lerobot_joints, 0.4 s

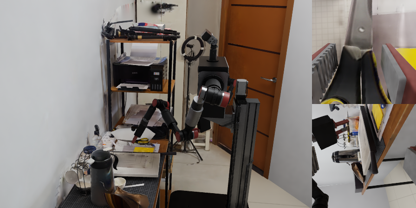R joints 63 -50 -140 -92 39 -41 64, 115 -196 120, 80 57 -17, -14 -10 -98, 70. L joints -104 -113 146 -85 24 95 -53, 463 75 129, 47 0 -88, 0 -100 0, 36. Camera 84 1768 1005, 13 -93 -34, -99 -14 0
{"right_j1.pos": 62.8, "right_j2.pos": -50.0, "right_j3.pos": -140.2, "right_j4.pos": -91.6, "right_j5.pos": 39.3, "right_j6.pos": -41.2, "right_j7.pos": 63.8, "right_grip.pos": 100, "left_j1.pos": -104.0, "left_j2.pos": -112.6, "left_j3.pos": 145.6, "left_j4.pos": -85.0, "left_j5.pos": 24.4, "left_j6.pos": 95.1, "left_j7.pos": -52.9, "left_grip.pos": 52}

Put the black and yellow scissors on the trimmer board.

{"right_j1.pos": 62.8, "right_j2.pos": -50.0, "right_j3.pos": -140.2, "right_j4.pos": -91.6, "right_j5.pos": 39.3, "right_j6.pos": -41.2, "right_j7.pos": 63.8, "right_grip.pos": 100, "left_j1.pos": -94.8, "left_j2.pos": -92.4, "left_j3.pos": 134.0, "left_j4.pos": -106.0, "left_j5.pos": 16.8, "left_j6.pos": 91.3, "left_j7.pos": -42.4, "left_grip.pos": 0}
